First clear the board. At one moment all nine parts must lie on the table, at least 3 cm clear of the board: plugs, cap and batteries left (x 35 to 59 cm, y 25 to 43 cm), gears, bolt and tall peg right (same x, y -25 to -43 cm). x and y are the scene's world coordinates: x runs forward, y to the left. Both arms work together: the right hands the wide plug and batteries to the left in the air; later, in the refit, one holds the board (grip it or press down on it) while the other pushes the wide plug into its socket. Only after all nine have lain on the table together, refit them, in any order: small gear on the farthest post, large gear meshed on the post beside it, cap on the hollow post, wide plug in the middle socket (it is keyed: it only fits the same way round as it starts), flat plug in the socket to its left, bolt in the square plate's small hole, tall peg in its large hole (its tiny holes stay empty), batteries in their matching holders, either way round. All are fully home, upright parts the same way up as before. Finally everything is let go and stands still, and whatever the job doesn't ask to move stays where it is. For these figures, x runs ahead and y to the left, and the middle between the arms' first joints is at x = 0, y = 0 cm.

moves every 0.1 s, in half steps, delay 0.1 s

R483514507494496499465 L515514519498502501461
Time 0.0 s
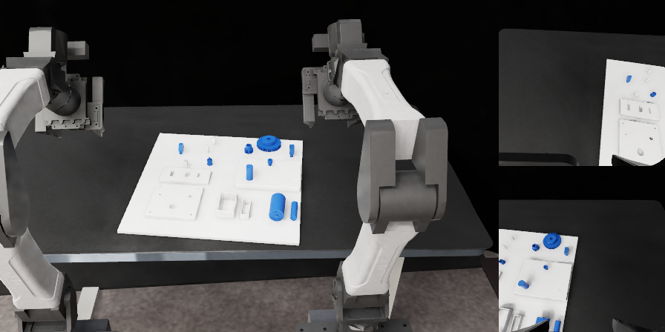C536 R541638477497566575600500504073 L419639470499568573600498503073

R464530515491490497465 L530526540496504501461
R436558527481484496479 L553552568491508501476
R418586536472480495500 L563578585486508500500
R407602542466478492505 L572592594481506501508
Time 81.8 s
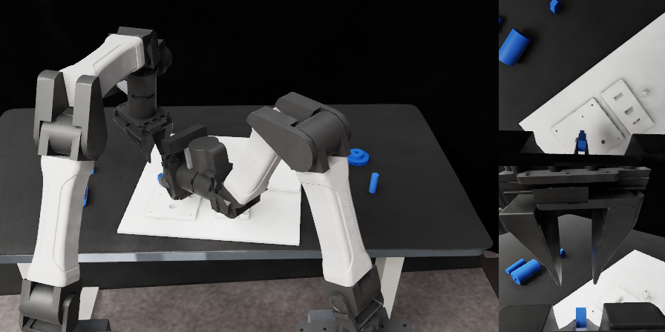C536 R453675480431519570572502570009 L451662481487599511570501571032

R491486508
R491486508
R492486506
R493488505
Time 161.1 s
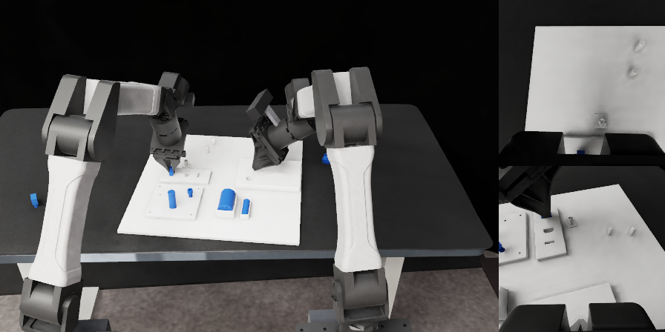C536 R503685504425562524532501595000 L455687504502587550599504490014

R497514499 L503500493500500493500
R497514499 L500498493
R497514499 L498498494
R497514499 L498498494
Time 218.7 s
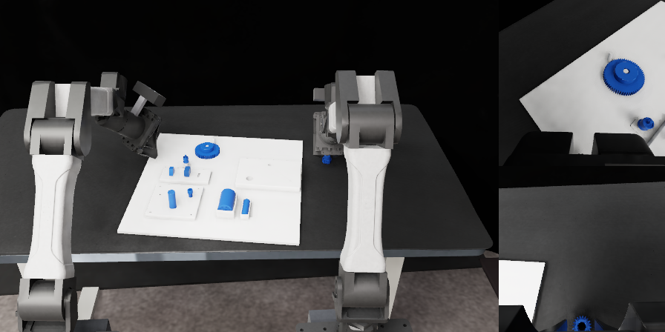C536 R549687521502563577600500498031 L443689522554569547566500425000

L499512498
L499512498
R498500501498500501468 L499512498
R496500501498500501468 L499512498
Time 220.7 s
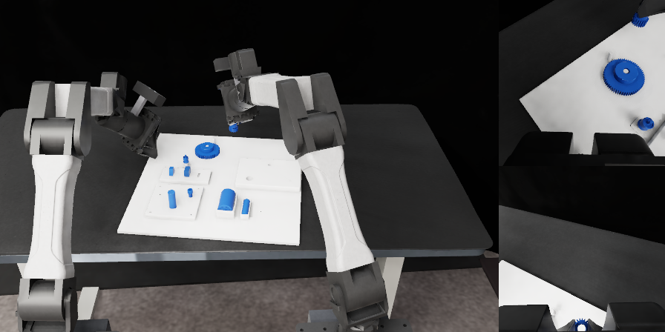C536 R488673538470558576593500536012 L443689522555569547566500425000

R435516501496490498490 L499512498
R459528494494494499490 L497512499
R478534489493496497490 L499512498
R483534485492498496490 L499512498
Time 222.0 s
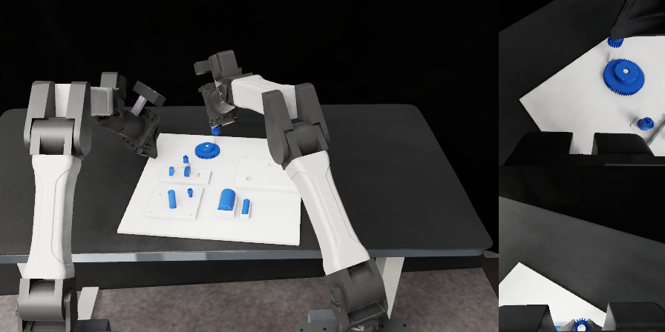C536 R478677539467561572591500541012 L443689522555569547566500425000

R501506497 L499512498
R506506501 L499512498
R506506501 L499512498
R506504501 L499512498
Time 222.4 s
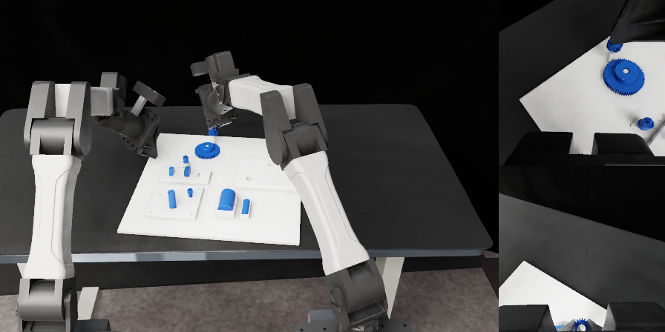C536 R477678538467561572591500542012 L443689522555569547566500425000

R504500502 L499512498
L499512498
L499512498
R505498504 L499512498
R508496509503502501490 L499512498
R507496507 L499512498
R506498505 L499512498
R505498507 L499512498
R506498505 L499512498
R505496507 L499512498
R506498505 L499512498
R505498504 L499512498
R505500504 L499512498
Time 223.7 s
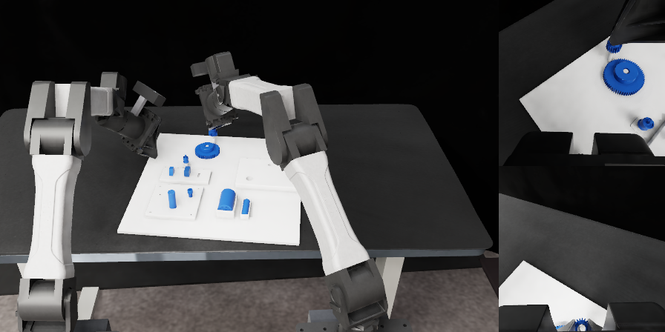C536 R477678539466561572591500542012 L443689522555569547566500425000

R506502501 L499512498
R506502501 L499512498
R506502501 L499512498
R506502501 L499512498
R506502501 L499512498
R506502501 L499512498
L499512498
L499512498
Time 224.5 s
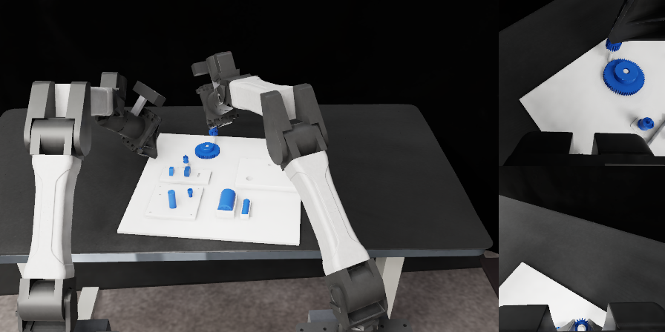C536 R477677539467560572591500542012 L443689522555569547566500425000

L499512498
L499512498
L499512498
L499512498
R495506496 L499512498
R491510494497498499490 L499512498
R493512493 L499512498
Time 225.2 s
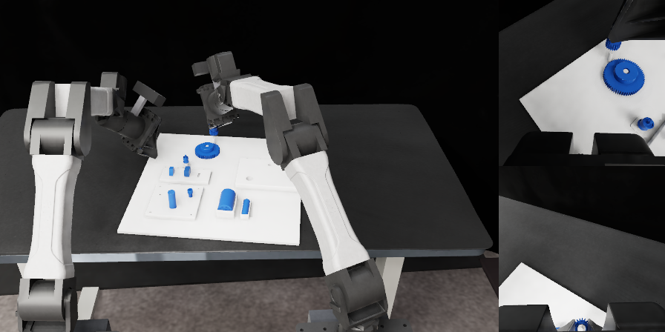C536 R478677539467560573591500542012 L443689522555569547566500425000

R493514493 L497512499
R493518493 L499512498
R493522493496498498490 L499512498
R493520493 L499512498
R493520493 L497512499
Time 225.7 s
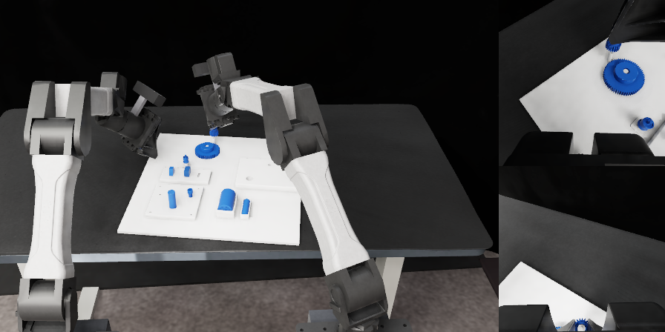C536 R478678539467560572591500542012 L443689522555569547566500425000

R493522493494498499490 L499512498
R493524493493498497490 L499512498
R493522493 L499512498
R491518494 L499512498
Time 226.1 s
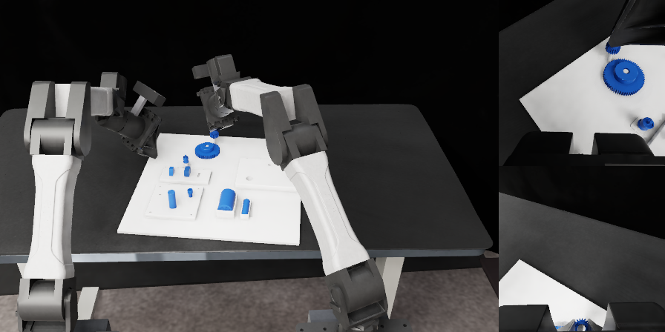C536 R478680539467562572591500542012 L443689522555569547566500425000

R491506497 L499512498
R491506497 L499512498
R491506497 L499512498
R491506497 L499512498
R491504497 L499512498
R491506497 L499512498
R491504497 L499512498
R492504498 L499512498
R494502499 L499512498
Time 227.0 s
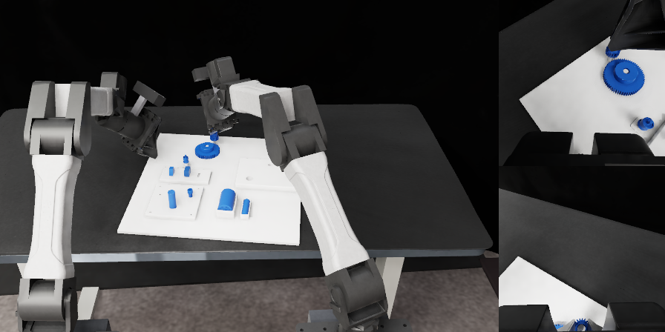C536 R478681539467562571591501542012 L443689522555569547566500425000

R496500498 L499512498
R497496499 L499512498
R500496500 L499512498
R500496500 L499512498
R500496500 L499512498
R500496500 L499512498
R500496500 L499512498
R500496500 L499512498
R500496500 L499512498
R501496502 L499512498
R501496502 L499512498
R500496500 L499512498
R500496500 L499512498
L497512499
R501496502 L499512498
L497512499
R498498501 L499512498
R498502501 L499512498
R499506503 L499512498
R499508503499500498490 L499512498
R499512503 L499514498
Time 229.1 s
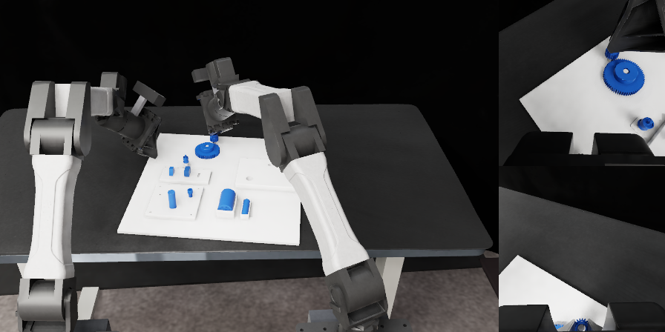C536 R478682539467563570591501542012 L443689522555569547566500425000

R499516503 L499512498
R499520503497502499490 L499512498
R501524502 L499512498
R499524503 L499512498
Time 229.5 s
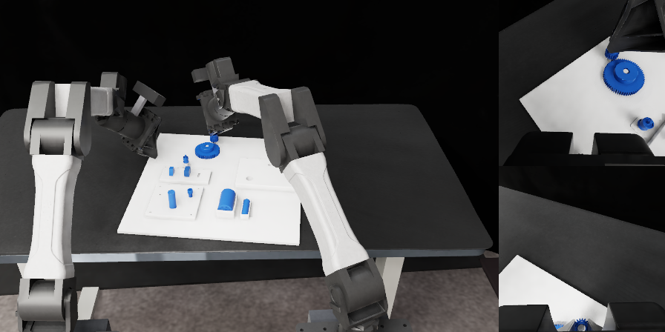C536 R478683539467563570591501542012 L443689522555569547566500425000

R500520500 L499512498
R498518501 L499512498
R501518502 L499512498
R501518502 L497512499
R500518500 L499512498
R498516501 L499512498
R500512500 L499512498
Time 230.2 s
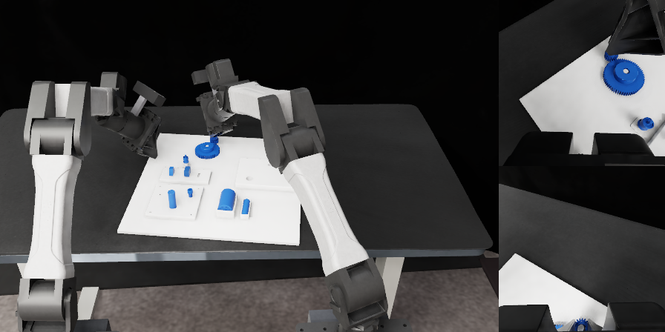C536 R478684539468564570591501542012 L443689522555569547566500425000

R500506500 L499512498
L499512498
L499512498
L499512498
R500500500500500500514 L498462504508498502500
R500500500500500500510 L498412508518498502500
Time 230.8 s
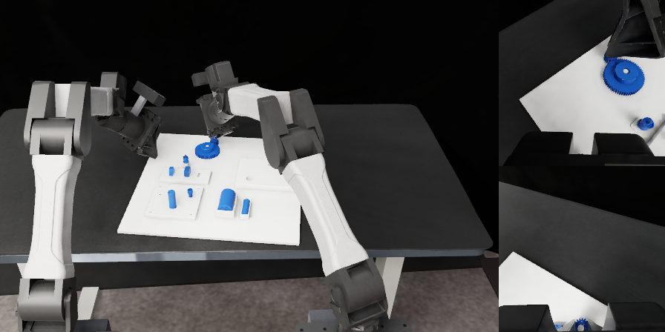C536 R478685539468564570591501541012 L443689522555569547566500425000

R500500500500500500509 L497376507524498500500
L497338507530498501500
L494296495536492502500
L491272480538488503500
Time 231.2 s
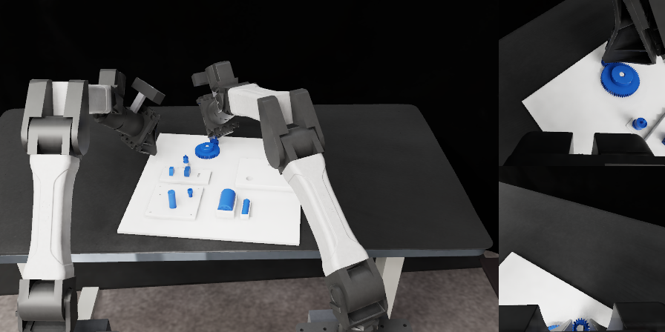C536 R478685539469564570591500541020 L443684521555567550566502425000

R502430496511498505500 L484300438528478502540
R504358492518498509500 L479344403514470503540
R524322464521496510500 L474390377499464503540
R539282444525496512500 L472414371494460502520
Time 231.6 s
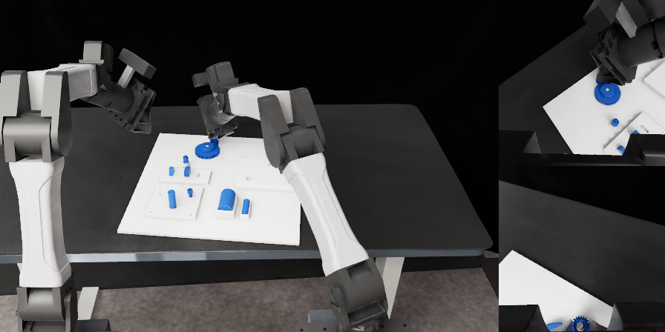C536 R478684537469564570591500541020 L440662510549564560571510430039

R560306418520494508500 L472428371489460502500
R580356401512494504500 L473430376489460502500
R596414386501492497500 L476436388491462501500
R605450380495492493500 L478442397491466501500
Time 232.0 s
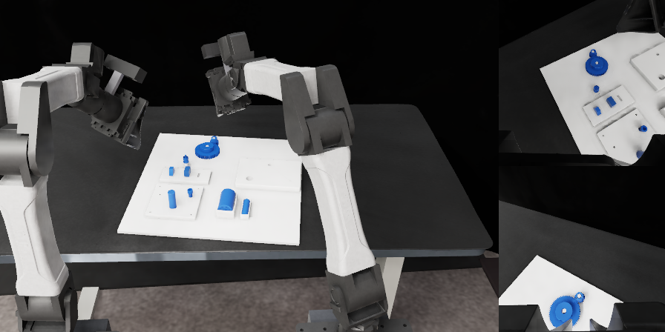C536 R487659524466559574591500541020 L436658489538572558582504442049

R601456375493490493530 L481450411494470502500
R596444371495490493530 L484454424494474502500
R592438376497490495517 L490462439497480502500
R590442380497490495500 L493466451497484502500
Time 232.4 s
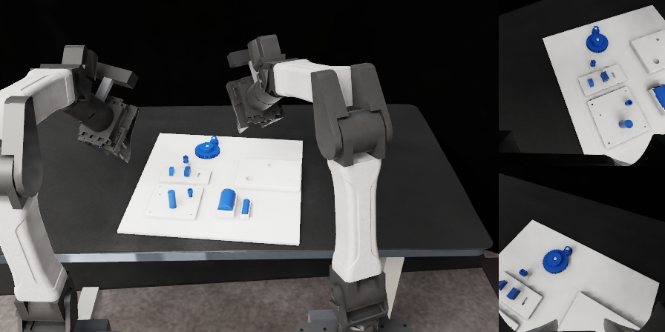C536 R504657503469567568591499542052 L433656474530579554588499452049

R586458388494490495500 L496466469504488502500
R579472395491490494500 L498462482508492502500
R565480407491490494500 L500458490510494500500
R556484418491490497500 L502456492512494499500
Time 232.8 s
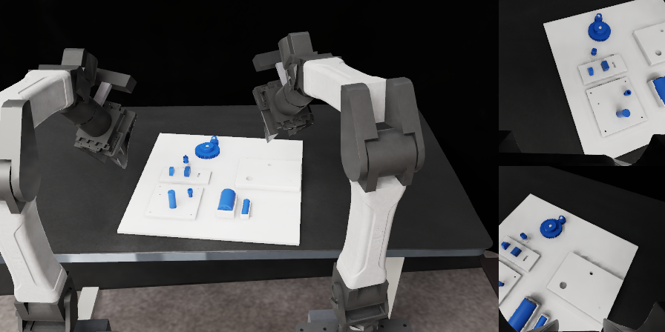C536 R518652486472574562590499543051 L432657470527582551590498456049

R542488435492490498500 L502456492513494501500
R533494446492492498500 L500456493513494501500
R518494463497492499500 L500462493510496500500
R509490474501494502500 L499476496506498501500
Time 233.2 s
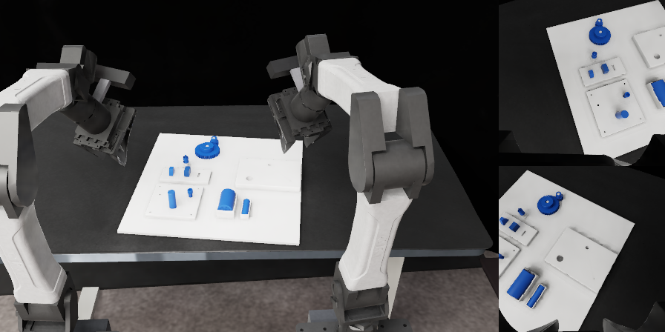C536 R525653477473579555590500544051 L433654469526580554590499457049

R505486482504494502500 L500488500
R506484484504496502500 L501492504
R506484484504496502500 L501492504
R506484484505496504500 L501492504
